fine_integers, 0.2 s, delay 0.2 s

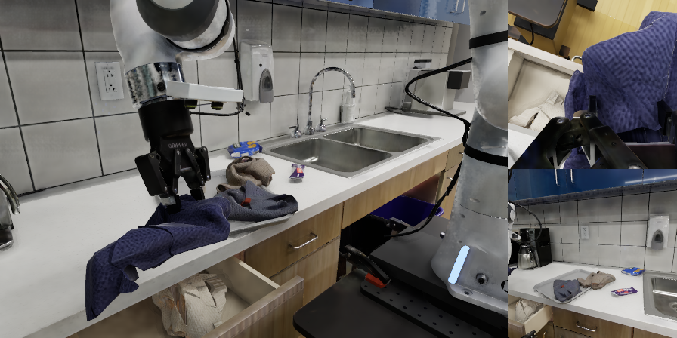R 298 411 168, -37 1 -93, -36 92 16, 55. Camera -122 649 397, 71 -63 -32, -67 -75 0
29757,41051,16824,5533,-27175,-1246,5495

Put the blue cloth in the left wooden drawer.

28826,42001,10690,7029,-25726,-1755,1278
